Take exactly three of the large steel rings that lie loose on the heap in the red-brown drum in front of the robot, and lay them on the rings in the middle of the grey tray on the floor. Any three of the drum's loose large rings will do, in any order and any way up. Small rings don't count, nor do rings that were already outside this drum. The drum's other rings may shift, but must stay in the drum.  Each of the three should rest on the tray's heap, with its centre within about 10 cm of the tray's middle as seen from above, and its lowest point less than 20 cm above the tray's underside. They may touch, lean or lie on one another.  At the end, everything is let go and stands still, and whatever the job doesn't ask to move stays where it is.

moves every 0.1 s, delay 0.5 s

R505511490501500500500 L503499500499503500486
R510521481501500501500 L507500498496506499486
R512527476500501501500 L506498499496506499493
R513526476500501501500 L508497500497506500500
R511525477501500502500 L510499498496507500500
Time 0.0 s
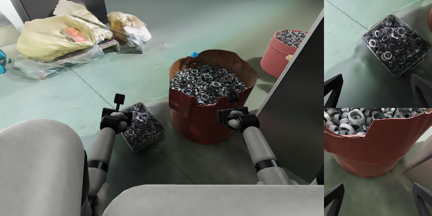C546 R587653388513563576598480500089e576604268 L446655386486565575597523498089e456603268

R512525478501501502500 L509500497496506499500
R513529475e496506483 L507498498496506499500
R511528475501500502500 L509498498496507500500
R511523479 L508499498496506500500
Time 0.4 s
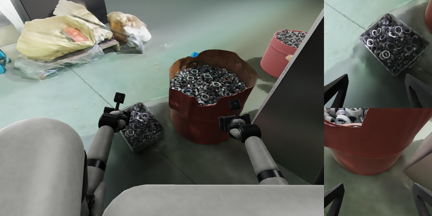C546 R589660381514561578598480498089e576606263 L448653386491567574597523492075e454602269

R508526477500500502500 L507499498496506499500
R511524478502501502500 L508499498496507499500
R513524477 L508499498496506500500
R511527475500501502500 L508499498496506500500
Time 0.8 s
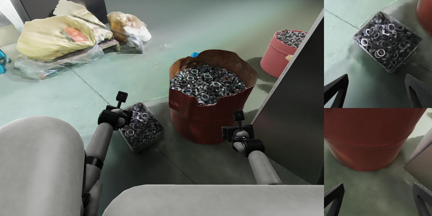C546 R595670372513559580598482497089e575608256 L451652386498571571596521482075e451600270

R511526477 L509498498496507499500
R512523479501501502500 L507498498496506500500
R510523478 L506498497496506500500
R511524478502500502500 L508499497495506500500
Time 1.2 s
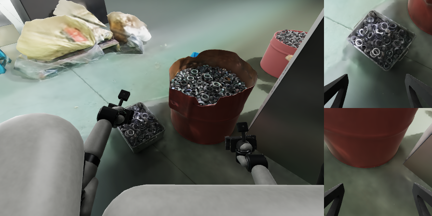C546 R598679364513557581598483496089e575609252 L454651386503573568595520475075e448599271

R511522479 L506500497496505500500
R511523480501501502500 L507499498496506500500
R510520482503501502500 L507500496495506500500
R510520483 L506500497496505500500
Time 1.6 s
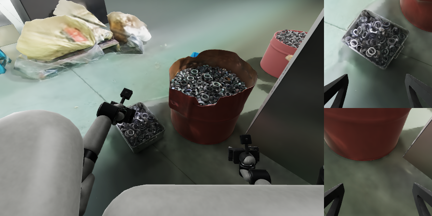C546 R602689355512555582599485495089e574609250 L457650386509576564592518465075e445596273

R511517486502500500500 L505500497496505500500
R506509496 L503503496496504500500
R505510495503500502500 L503502496496504500500
R505512494503500502500e500513505 L504502496496504501500
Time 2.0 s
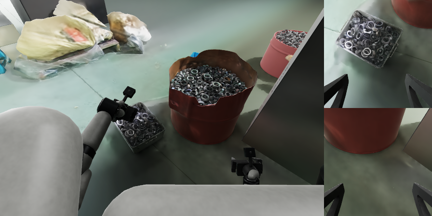C546 R606700344513555583599487494089e575608254 L461648386514579560589516458075e444593275

R510523484502501502500e501521501 L507503497497505500500
R510529477 L507503497496506500500
R507530479502500501500 L505504497496506501500
R510533474502500501500 L506504497496506501500
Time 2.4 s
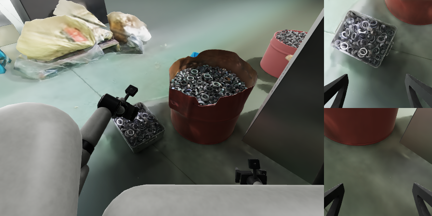C546 R609704340512553584599487494089e575608261 L462647386517581556587514453075e442592277

R514534472502501501500 L506505497496505500500
R515532474 L506505497496505500500
R514532475502501501500 L506505497496505501500
R515532474503501501500 L506505496496505501500
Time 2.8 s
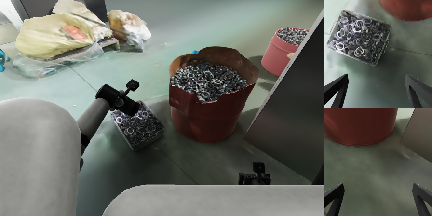C546 R609704329514550586599489491089e570608256 L463637385522583551581513443075e434586280

R515531472501501501500 L505504497497505500500
R511524482502500500500 L502506497498503500500
R511524483 L502507497497503501500
R512527480502500501500 L506506496496505501500
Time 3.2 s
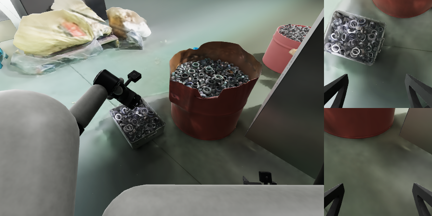C547 R613710321513548587599490491089e573614253 L466633383524585546579511439075e433586281

R515527475501501501500 L506503497496505501500
R511521482501501500500 L501505498497503501500
R510523483502500500500 L502506497497503500500
R511523480501501501500 L504505495496504501500
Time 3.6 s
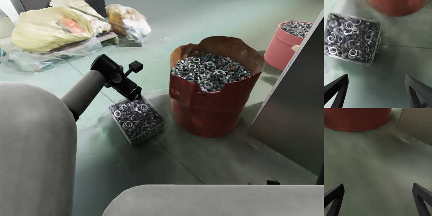C547 R615707315512546588599492491089e573613250 L466619383527587542575509434075e429576285

R511519485502500500500 L502505497497503501500
R506521484 L501505498498502500500
R510523482502500500500 L501507496496503501500
R515525477500502500500 L505506495495504501500
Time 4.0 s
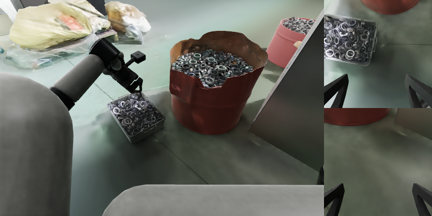C546 R623698314512544589599493490089e579606252 L473604388528588539572507431075e432562292

R511521483502500500500 L502504498497502501500
R505519486 L499505499498502501500e498500503
R510522483 L501508496497503501500e499498503
R514523481502500500500 L502504498497503501500
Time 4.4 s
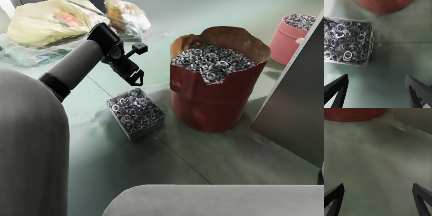C546 R627699303513542590599493488089e579607244 L476596384530589534567505426075e431555292

R513523481 L503500499498503501500
R506520485502499500500 L502504499498502500500
R503518488 L501507498498502500500
R505515490 L501507497497502501500
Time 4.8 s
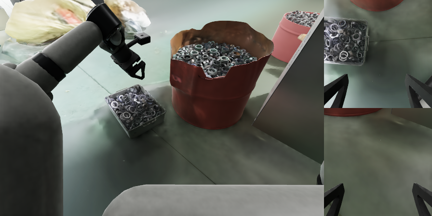C546 R632698293513541590599494488089e583609238 L481588379531590529563503423075e434547291

R506511492501500500500 L502505497498502501500
R507508494 L501502499
R506506495 L500504499498501500500
R506505495 L499505498e502495499
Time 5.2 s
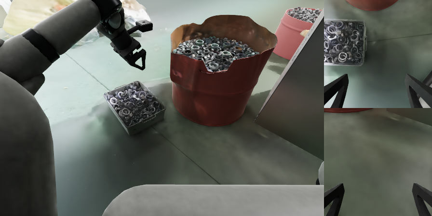C547 R630698290513539591599495488089e579609238 L477581382532591527561503421075e430540294

R506504495 L500503498499501500500e501495499
R506504495502500499500 L500501499500501501500
R506504495 L498502500
R505504497 L498505499
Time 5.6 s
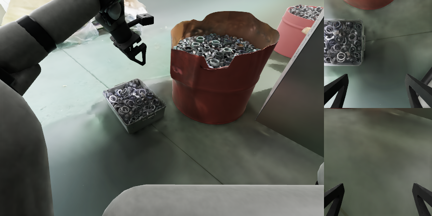C546 R632697288513539591599495488089e580608237 L479576382532592525559501419075e432535296

R504501499 L498506498
R503499500 L498505498
R503498501 L498504498
R503499500 L499503499
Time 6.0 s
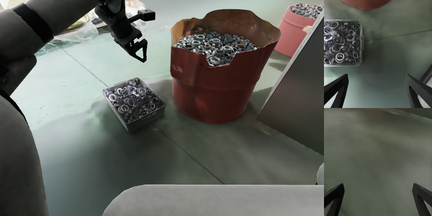C546 R632695286513538592599495488089e580608236 L480572383532592524558502418075e432531296

R503499500 L499502499
R502500500
hold
hold
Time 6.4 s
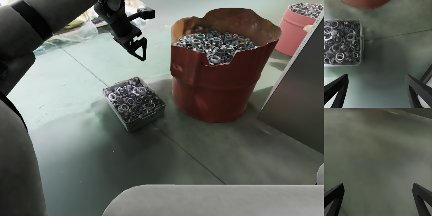C546 R633695285513537592599495488089e580608235 L480572381532592524558501418075e433530295

B505500497
B510499496
B514499495
B518499495
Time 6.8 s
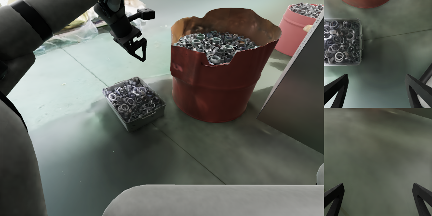C546 R634694284514538592599495487089e580608236 L480572382532592523558501418075e433530296

B519499494
B519498494
B519498494
B519498494
B519498494
B519499494
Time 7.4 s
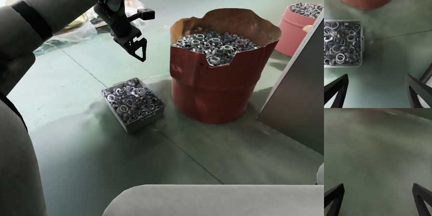C546 R633694286514537592599495487089e580608237 L480572384532592523557501418075e432530298

B519499494
B519499495
B519498495
B519498494
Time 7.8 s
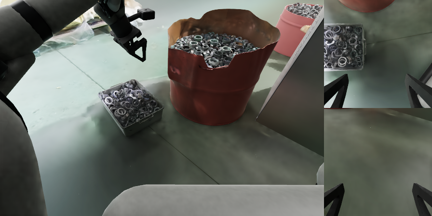C546 R634694287514537592599495487089e581607238 L481571384532592523558501418075e433530298

B519498494
B519498494
B519498494
B518498494
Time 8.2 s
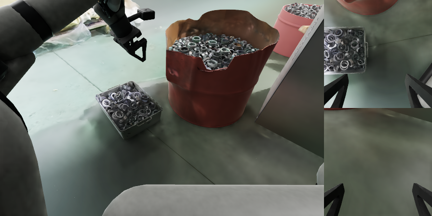C547 R630694287514537592599495487089e576607237 L476571384532592523557501418075e429530298

B518498494
B518498494
B519499494
B519499494
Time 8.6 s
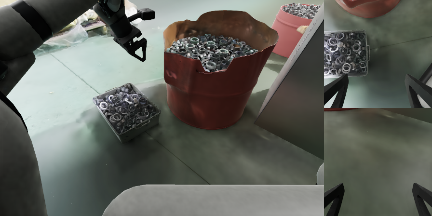C546 R632692288513537592599495488089e579606238 L478570384532592523558501419075e431529297

B519499495
B519498495
B519498494
B519498494
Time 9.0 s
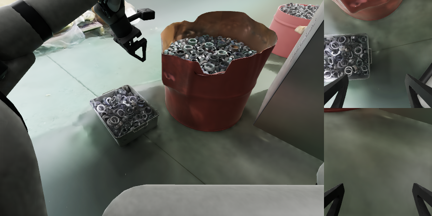C546 R632694286514537592599495487089e579608237 L478572384532592523558501418075e431530297

B519498494
B519498494
B519498494
B519498494
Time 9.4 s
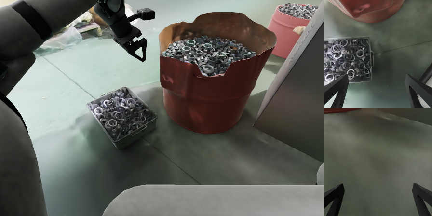C546 R633696289514537592599495487089e579609239 L479573386532592523558501418075e432532299

B519499494
B519499495
B519499495
B519498494
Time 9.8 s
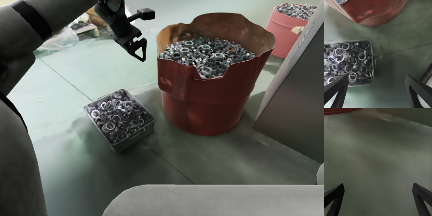C547 R633692286514537592599495488089e580606236 L479570383532592523558501418075e432528296

B519498494
B519498494
B519498494
B519498494
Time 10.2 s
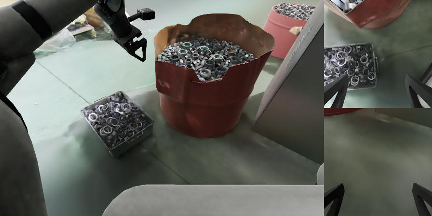C546 R636690285515537592599495486089e583604236 L484568383532592523557501418075e436527298

B519498494
B519499494
B519499494
B519499495
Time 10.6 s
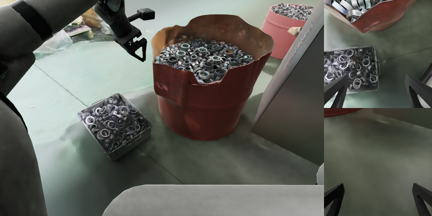C546 R633695287514537592599495487089e580609238 L480573384532592523557501418075e432532298

B519498494
B519498494
B519498494
B519498494
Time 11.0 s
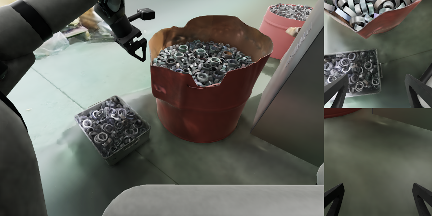C546 R632693289514537592599495487089e578606240 L479571387532592523557501418075e431529301

B519499495
B519499494
B519499494
B519498494
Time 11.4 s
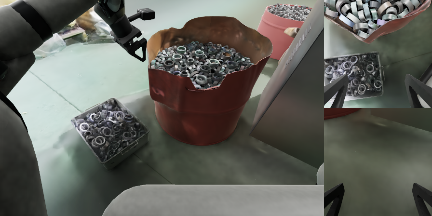C546 R630691291514537592599495488089e577604241 L476569387532592523558501418075e429527301

B519498494
B519498494
B519498495
B519498494
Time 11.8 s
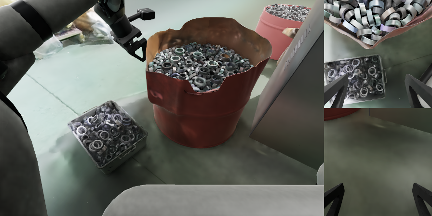C546 R631692287514537592599495487089e578605238 L478569385532592523557501418075e430528299

B519499494
B519499494
B519499494
B519498495
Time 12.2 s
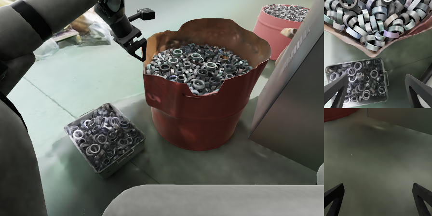C547 R633699278516537591599495485089e578612229 L481576378532592523556501417075e432535292

B519498495
B519498494
B519498494
B519499494
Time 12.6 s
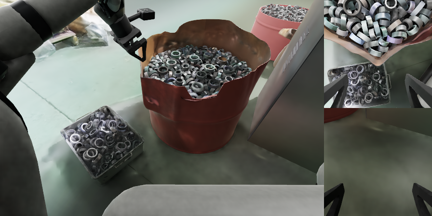C546 R633693285514537592599495487089e580607236 L479571382532592523558501418075e432529296

B519499494
B519499494
B519498494
B519498494
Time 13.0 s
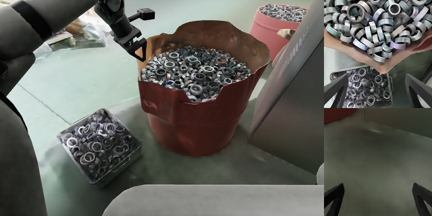C547 R633696287513537592599495488089e580610237 L479574383532592523558501419075e432532296

B519498495
B519498495
B519499494
B519499494
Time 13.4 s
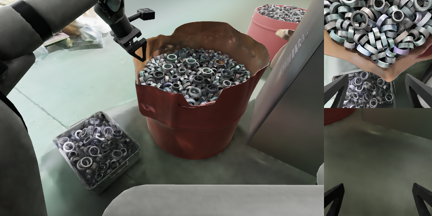C545 R636692293513537592599495488089e583605244 L481570389532592523558501419075e435528303

B519499494
B519498494
B519498494
B519498494
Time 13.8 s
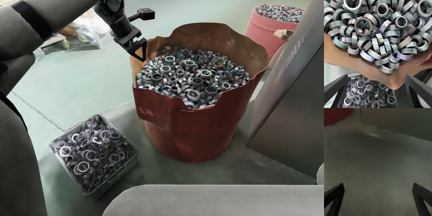C546 R632693285514537592599495487089e579607236 L479571382532592523558501418075e431530296

B519499494
B519499494
B519499494
B514499496
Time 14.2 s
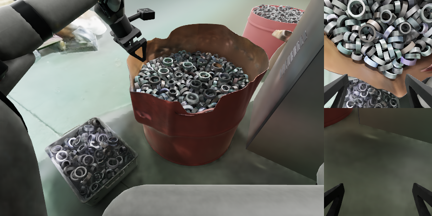C546 R633694283514537592599495487089e580608234 L480572380532592523557501418075e432531294

B509499498
hold
hold
hold
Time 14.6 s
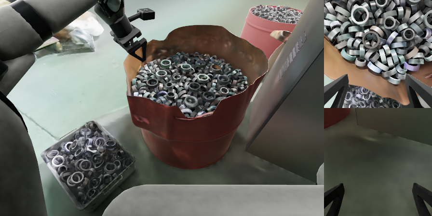C546 R631690285514537592599495487089e578604235 L478568382532592523558501418075e430527295

hold
L501510503499501500500
L503519506499502501500
L505529508498502502500
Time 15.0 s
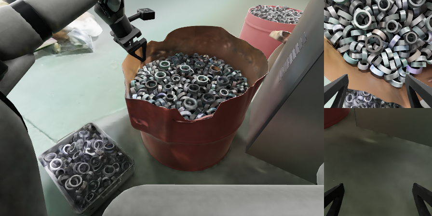C546 R634693287513537592599495488089e581606237 L479571383532592523558501419075e433529297

Re495502489 L509536508498503501500
Re495502489 L509538509498503501500
Re495502489 L507535508499502502500
Re495502489 L506522505
Re495502489 L505517505500501501500
Re495502489 L503517506
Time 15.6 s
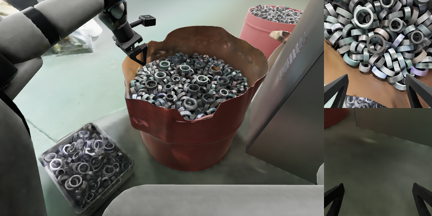C546 R634693287513537592599495488089e581606237 L480579386530593521556500417075e435532299

Re495502489 L504517506500501501500
Re495502489 L504514503
Re495502489 L502511502
Re495502489 L502509503
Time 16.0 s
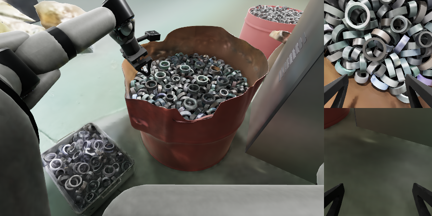C546 R634693287513537592599495488089e581606237 L482590388529594519555500416075e439537301

Re495502489 L502510503
Re495502489 L502510503
Re495502489 L502509503
Re495502489 L502509503
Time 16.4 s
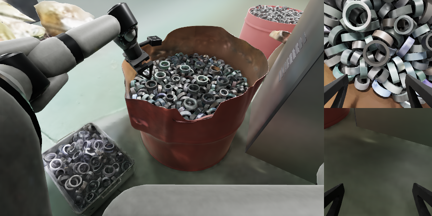C546 R634693287513537592599495488089e581606237 L484594390529594518554499416075e441539303

Re495502489 L501507503
Re495502489 L500504502
Re495502489 L500502502
Re495502489 L500501502
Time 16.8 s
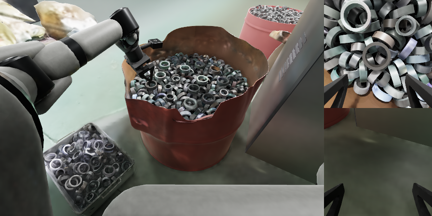C546 R634693287513537592599495488089e581606237 L484597390529594518554499416075e442541303

Re495502489
Re495502489 L499501502
Re495502489
Re495502489
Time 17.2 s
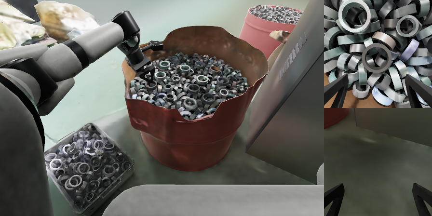C546 R634693287513537592599495488089e581606237 L485599391529594518554500416075e442542303

Re495502489
Re495502489
L503510501500501501500
L506518503
L507516500
Re495502489 L507515500
Re495502489 L504513502
Re495502489 L505513502
Re495502489 L504511501
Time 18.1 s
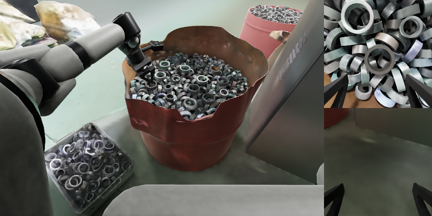C546 R634693287513537592599495488089e581606237 L486602392528594519554501416075e444543304

Re495502489 L503508501
Re495502489 L503506501
Re495502489 L503507501
Re495502489 L502508501
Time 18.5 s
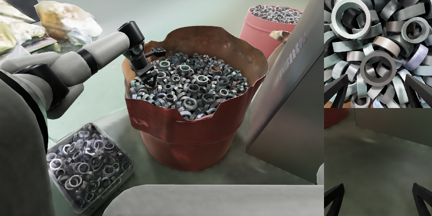C546 R634693287513537592599495488089e581606237 L487608393528594518554500416075e446546305

Re495502489 L502508501
Re495502489 L502505501
Re495502489 L501502500500500500463
Re495502489 L501500500500500500463
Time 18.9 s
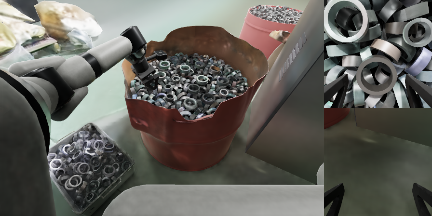C546 R634693287513537592599495488089e581606237 L488610393528594518553500415075e447547305

Re495502489 L500500500500500500477
Re495502489 L500500500500500500487
Re495502489 L500500500500500500487
Re495502489 L500500500500500500487
